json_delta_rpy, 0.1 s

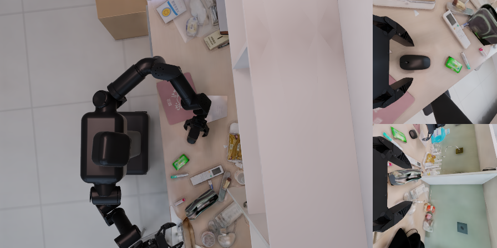R 367 -448 208, 90 36 -24, 37 -93 -3, 94. L 431 76 43, -16 -41 -90, -93 37 0, 92. Camera 415 65 2001, -2 3 -100, 100 1 -2

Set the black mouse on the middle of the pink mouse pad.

{"left": {"position": {"x": -1.0, "y": -2.8, "z": -4.8}, "grip": 0.89}}
